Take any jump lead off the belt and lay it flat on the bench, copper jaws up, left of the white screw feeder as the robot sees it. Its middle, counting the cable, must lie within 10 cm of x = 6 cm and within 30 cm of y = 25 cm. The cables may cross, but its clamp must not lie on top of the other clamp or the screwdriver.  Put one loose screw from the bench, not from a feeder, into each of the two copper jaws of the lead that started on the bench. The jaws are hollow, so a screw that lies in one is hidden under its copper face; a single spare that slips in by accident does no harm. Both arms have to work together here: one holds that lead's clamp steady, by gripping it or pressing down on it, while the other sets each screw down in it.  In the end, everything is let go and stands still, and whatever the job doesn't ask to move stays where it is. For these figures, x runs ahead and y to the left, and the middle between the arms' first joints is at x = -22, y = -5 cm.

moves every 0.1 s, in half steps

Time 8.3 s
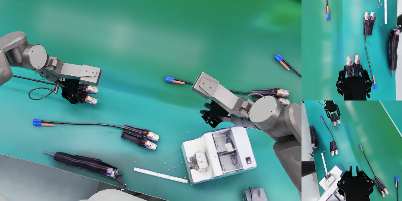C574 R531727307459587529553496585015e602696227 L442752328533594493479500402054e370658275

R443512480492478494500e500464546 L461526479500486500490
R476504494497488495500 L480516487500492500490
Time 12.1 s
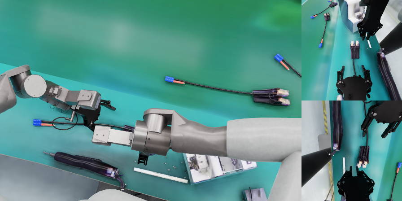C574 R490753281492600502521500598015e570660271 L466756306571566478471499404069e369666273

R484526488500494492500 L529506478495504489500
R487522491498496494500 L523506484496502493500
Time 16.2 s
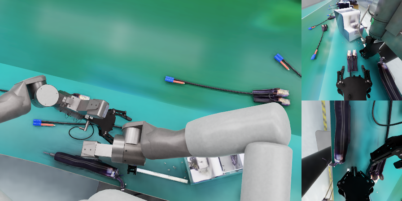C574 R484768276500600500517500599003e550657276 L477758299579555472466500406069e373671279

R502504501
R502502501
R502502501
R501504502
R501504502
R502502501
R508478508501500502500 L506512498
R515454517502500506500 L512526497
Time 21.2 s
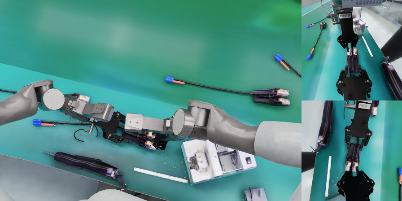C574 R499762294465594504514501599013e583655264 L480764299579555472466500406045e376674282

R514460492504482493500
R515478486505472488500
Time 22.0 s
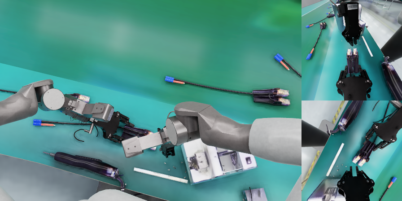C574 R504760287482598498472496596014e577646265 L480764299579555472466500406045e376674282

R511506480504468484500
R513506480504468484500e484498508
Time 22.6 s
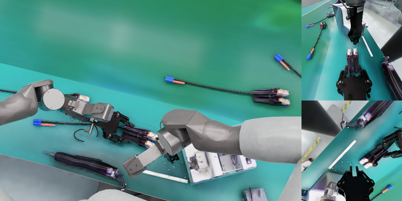C574 R507762282493600498448498585014e572644267 L480764299579555472466500406045e376674282

R507504488504482491500
R507504488502482491500e495506503
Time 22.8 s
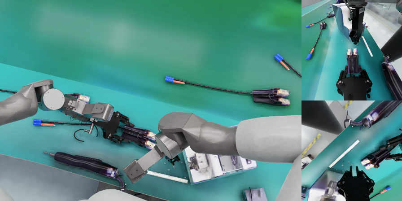C574 R508762281497600499442499581014e571643268 L480764299579555472466500406045e376674282

R507502488502480491500e499512504
R501502489501486496500
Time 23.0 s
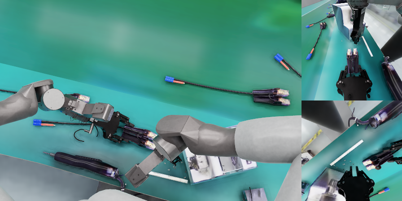C574 R509762280500600499437500578014e570644268 L480764299579555472466500406045e376674282

R500502492499494498500
hold
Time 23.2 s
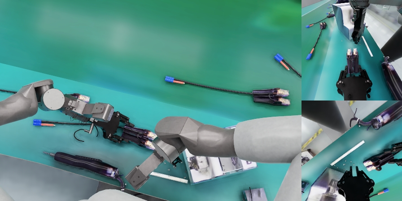C574 R509762280500600499436500577014e570644268 L480764299579555472466500406045e376674282

hold
hold
R499506498
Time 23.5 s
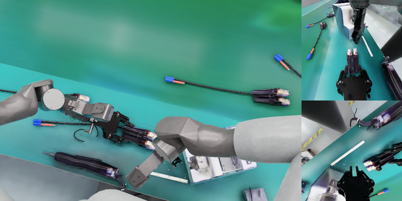C574 R509763280500600499436501577014e570645269 L480764299579555472466500406045e376674282

R498512501
R499514502
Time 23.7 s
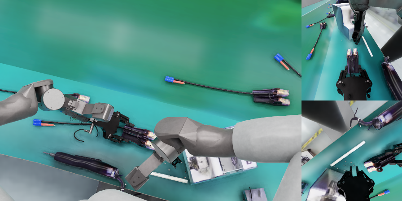C574 R509764280500600499436501576014e570646269 L480764299579555472466500406045e376674282

R499508502e511522501
R498510501e513526501
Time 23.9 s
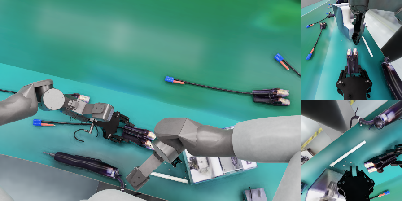C574 R509764280501600499435501576014e570647269 L480764299579555472466500406045e376674282

R498512501
R500512500
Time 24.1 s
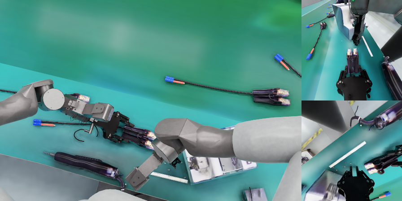C574 R509766280500600499435501576014e571649269 L480764299579555472466500406045e376674282

R501508502
R501508502
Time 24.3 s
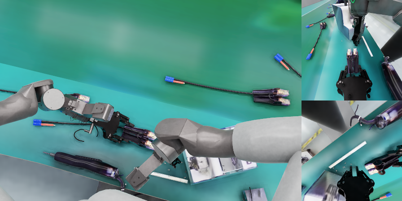C574 R509767280500600499435501576014e571650269 L480764299579555472466500406045e376674282

R499506502e508518500
R498506501e510520499
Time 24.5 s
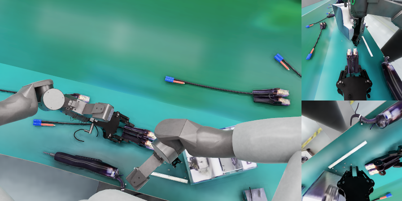C574 R509767280501600499435501576014e572651269 L480764299579555472466500406045e376674282

R498506501
R500500500
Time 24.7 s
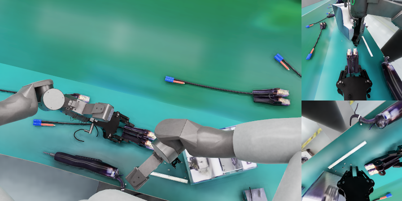C574 R509767280500600499435501576013e572652269 L480764299579555472466500406045e376674282

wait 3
R500502500
R500506500
R500506500
R500506500
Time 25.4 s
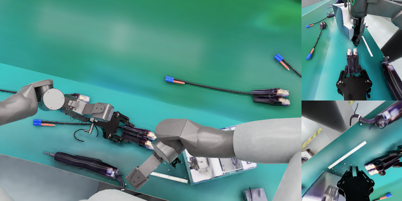C574 R509767280500600499435501576013e572652269 L480764299579555472466500406045e376674282

R500506500500500500493
R500508500500500500493
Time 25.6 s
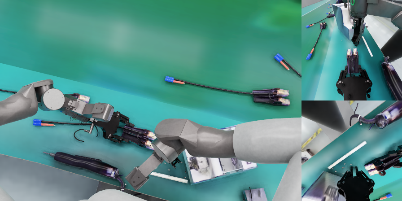C574 R509768280500600499435501576009e572652269 L480764299579555472466500406045e376674282

R500506500e506516498
Re508514498
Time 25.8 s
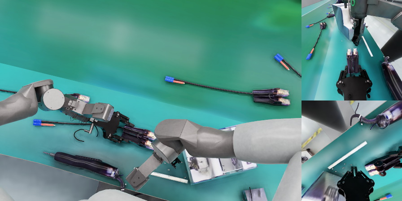C574 R509768280500600499435501576004e573654269 L480764299579555472466500406045e376674282

R500504500
hold
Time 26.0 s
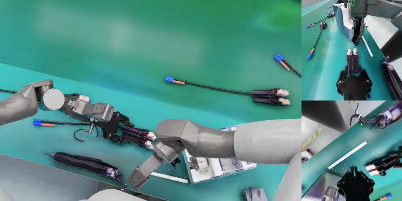C574 R509768280500600499435501576004e573654269 L480764299579555472466500406045e376674282

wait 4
R495486503501506502500
R489468507499512504500
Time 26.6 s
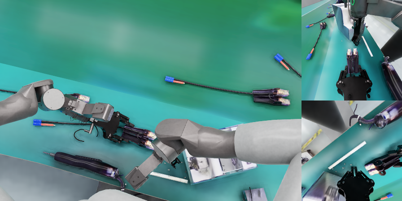C574 R509767280500600499436501577004e573654269 L480764299579555472466500406045e376674282

R487464512500524508500
R488472516501532510500
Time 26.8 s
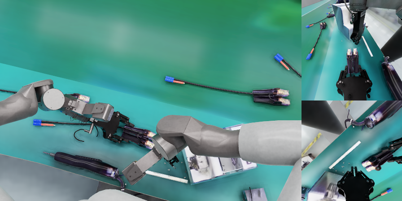C574 R507763281497600499445499584004e576654268 L480764299579555472466500406045e376674282

R487482512499534511500
R486486508499534511500
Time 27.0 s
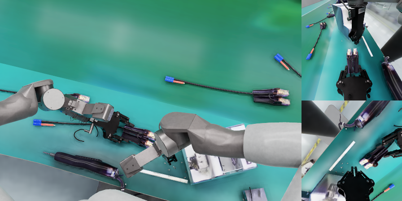C574 R506761282493600499456498590004e579656266 L480764299579555472466500406045e376674282

R487488507499532511500
R487490506497532513500e532542481
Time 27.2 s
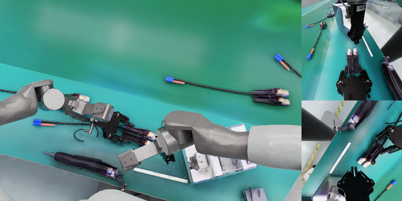C574 R505760283489599499467497594004e582659265 L480764299579555472466500406045e376674282

R487494507497534513500e532548479
R489496505497534511500
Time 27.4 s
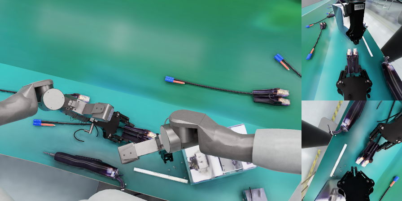C574 R504760284485599500479497598004e585663263 L480764299579555472466500406045e376674282

R489496505499534511500
R487496506499534511500
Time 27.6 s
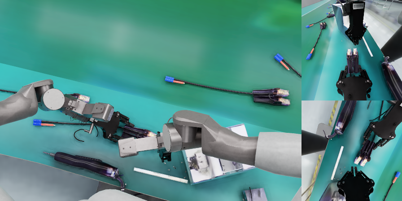C574 R503759285482598502492496600004e587668261 L480764299579555472466500406045e376674282

R486496504497534511500
R487496506497534513500
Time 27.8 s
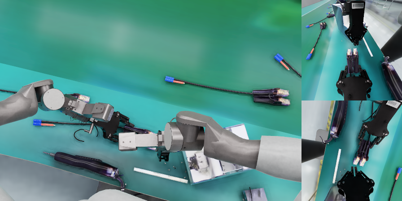C574 R501759285478597504504497600004e589673258 L480764299579555472466500406045e376674282

R487498506497534513500
R487502506497534511500e509542479
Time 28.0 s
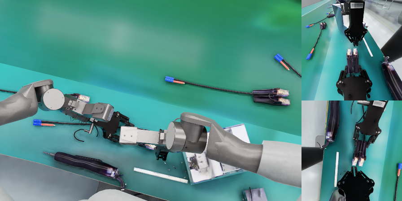C574 R501759286475597506514497599004e590677256 L480764299579555472466500406045e376674282

R485504504496524509500e502524491
R489506507499514504500
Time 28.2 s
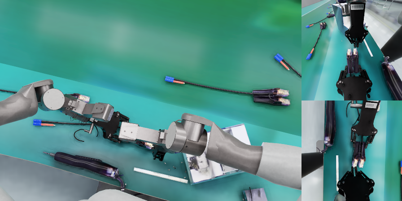C574 R499759287472596508524499597004e590681255 L480764299579555472466500406045e376674282

R492506508499512504500
R489506505499512504500e495504503
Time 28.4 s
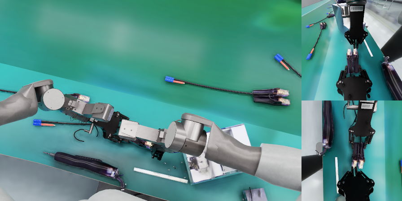C574 R498760287471595508527500596004e590682255 L480764299579555472466500406045e376674282

R489508507499512502500e494496508
R496504509500508500500
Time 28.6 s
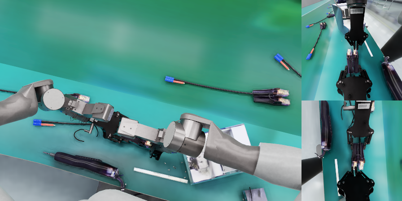C574 R497761287471595509531501595004e590682255 L480764299579555472466500406045e376674282

R498500507
Re501492502
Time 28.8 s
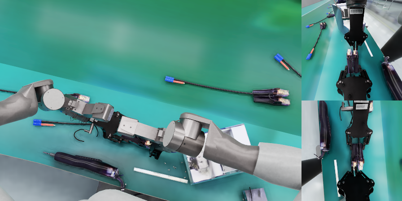C574 R496761288470595509533501594004e589682256 L480764299579555472466500406045e376674282

Re501490504
R503498503
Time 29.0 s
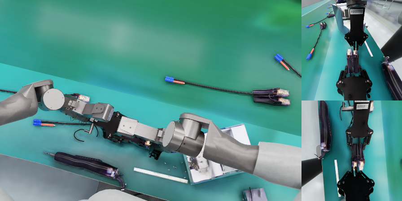C574 R496761288471595509533501594004e589682256 L480764299579555472466500406045e376674282

R501498504
hold
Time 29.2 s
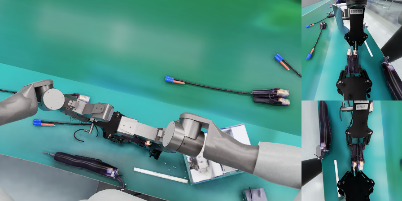C574 R496761288471595509533501594004e589682256 L480764299579555472466500406045e376674282

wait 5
R501506502
R501512504
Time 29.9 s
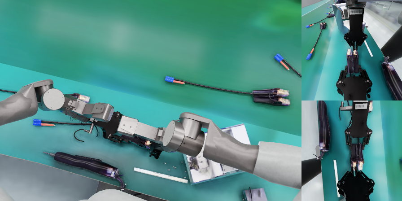C574 R496761289471595510533501594004e589681256 L480764299579555472466500406045e376674282

R501514504502500501500
R501512502e499472511
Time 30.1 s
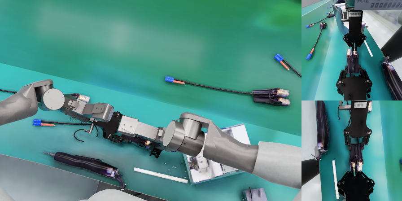C574 R496763289470595510533500594004e589681256 L480764299579555472466500406045e376674282

R501512498e496466516
R507508502
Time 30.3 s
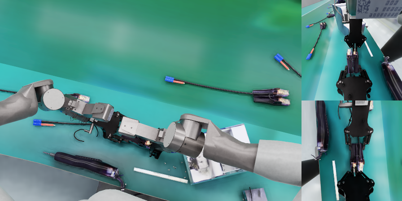C574 R496764289470595510533500594004e589678258 L480764299579555472466500406045e376674282

R502504501501500498510
R500500500500500500510
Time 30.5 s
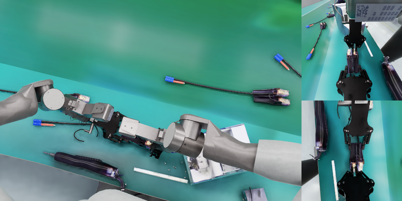C574 R497764289471595511533499594009e589677258 L480764299579555472466500406045e376674282

R499500498500500500507
hold
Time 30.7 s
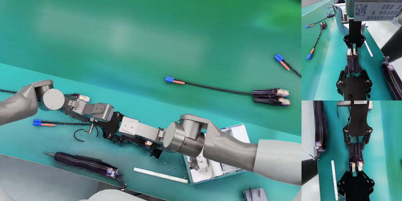C574 R497764290471595511533499594013e589677258 L480764299579555472466500406045e376674282

R497500497
R499500496
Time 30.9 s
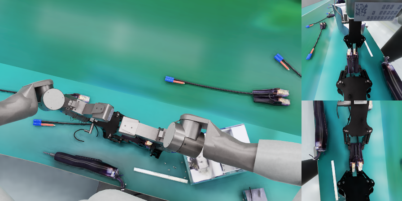C574 R497764289471595511533499594013e589677258 L480764299579555472466500406045e376674282

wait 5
R499488498
R501474498
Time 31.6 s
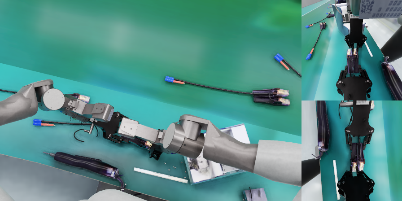C574 R496763288471595510533501594013e589677258 L480764298579555472466500406045e376674282

R510458506502500499522 L501500502500498500517
R515448509502500499522e512444499 L500500500500498500517
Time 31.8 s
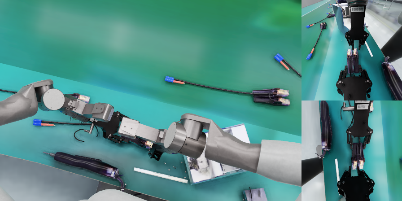C574 R497759287470595509533502594027e590674257 L480764299579555472467500406052e376673282

R520448507504500499514e515434496 L488474503500500500523
R529450509 L477446508500500500513
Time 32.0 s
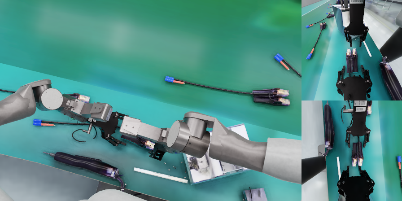C574 R499754286470595509532501595035e591668257 L478761298579555471467499406066e375672280

R532452504 L473430515502500499507
R533452501 L473428515
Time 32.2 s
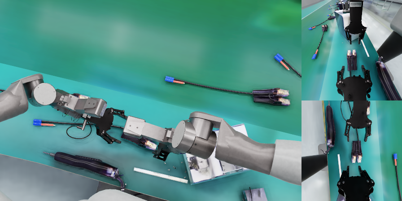C574 R501750286471595509532501595035e593666255 L476756299579555471466499406070e372670278

R520468507e513458486 L484456510
R509486512e501468498 L498484507
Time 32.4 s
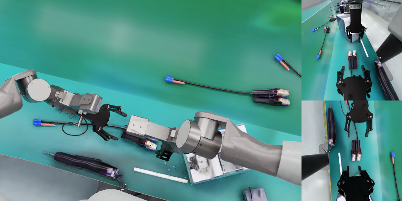C574 R503747285470595509533501595035e595662253 L474750301579555472466500406070e370668275

R505496511
R503498510
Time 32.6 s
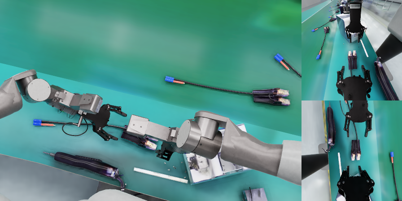C574 R503747286471595510533500595035e595661254 L474750301579555472467500406070e370668275

R502498508
R502498508
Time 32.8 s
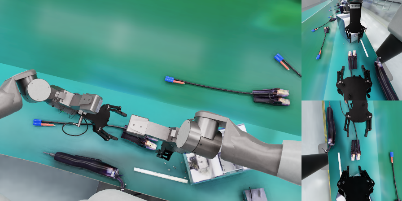C574 R503747286471595510533500595035e595661254 L474750301579555472467500406070e370668275

R502498506
R502498506
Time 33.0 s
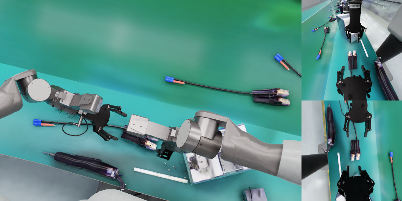C574 R504746286471595510533500595035e595661254 L474750301579555472466500406070e370668275

hold
hold
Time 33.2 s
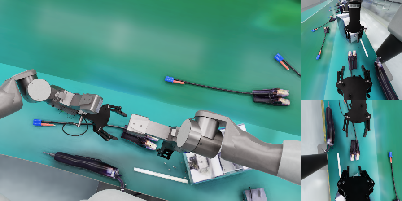C574 R504746287471595511533499594035e595660254 L474750301579555472466500406070e370668275

hold
hold
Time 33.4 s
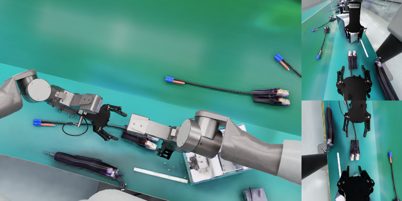C574 R504746287471595511533499594035e595660254 L474750301579555472466500406070e370668275

hold
hold
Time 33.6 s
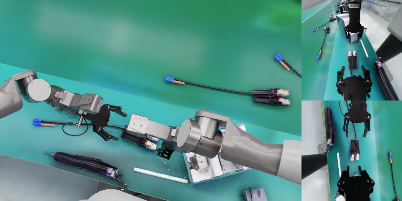C574 R504746287471595511533499594035e595660254 L474750301579555472466500406070e370668275

hold
hold
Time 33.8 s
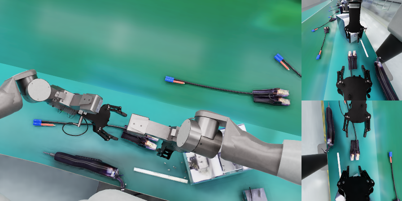C574 R504746287471595511533499594035e595660254 L474750301579555472466500406070e370668275

hold
hold
